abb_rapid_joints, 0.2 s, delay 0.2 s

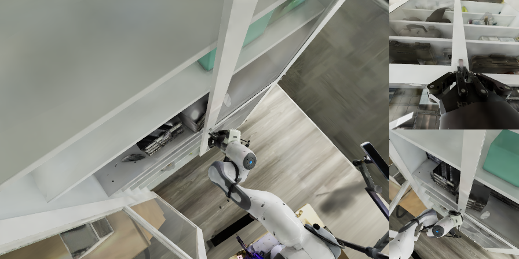R joints 5 27 -4 -107 40 174 -42, 777 -29 -22, 64 5 -77, -8 100 -1, 14. Camera 608 194 1124, 21 -13 -97, -54 -84 0
MoveAbsJ [4.5,27.4,-3.9,-107.4,40.0,174.4,-41.6], vmax, fine, tool0;
g_MoveTo 14.1;

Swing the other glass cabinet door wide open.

MoveAbsJ [-8.0,19.9,9.0,-116.9,49.4,174.6,-58.6], vmax, fine, tool0;
g_MoveTo 0.0;
